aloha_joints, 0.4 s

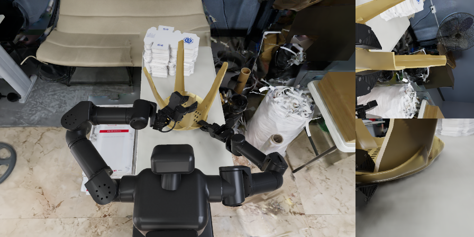R joints -23 -61 50 -99 -148 4 -10, 529 -192 13, 64 57 -52, -43 -30 -85, 19. L joints -111 39 -94 -129 119 18 51, 451 -109 387, 70 -57 -42, -67 -74 -11, 38. Camera -190 -10 1261, 52 -2 -85, -2 -100 1
[-1.939, 0.674, -1.632, -2.250, 2.069, 0.323, 0.887, 0.35, -0.401, -1.073, 0.869, -1.724, -2.576, 0.064, -0.167, 0.18]

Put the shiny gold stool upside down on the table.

[-1.943, 0.688, -1.632, -2.287, 2.069, 0.329, 0.892, 0.79, -0.400, -1.135, 0.845, -1.802, -2.621, 0.051, -0.202, 0.56]
